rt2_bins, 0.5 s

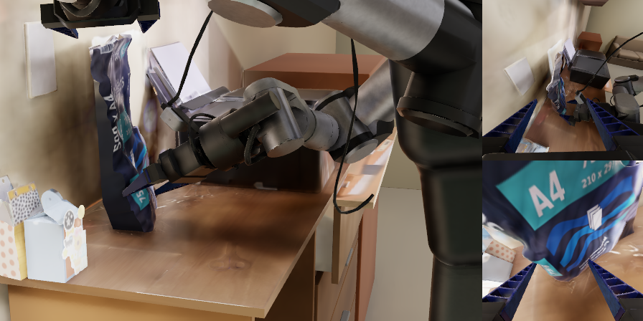R 520 -45 73, 88 -3 -47, -16 -96 -24, 103. L 517 67 365, 28 -89 -37, -94 -33 8, 102. Camera 26 1054 424, 26 -93 -24, -96 -27 0

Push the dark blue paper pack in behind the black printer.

0 141 109 128 128 128 116 0 128 128 128 128 128 128 1
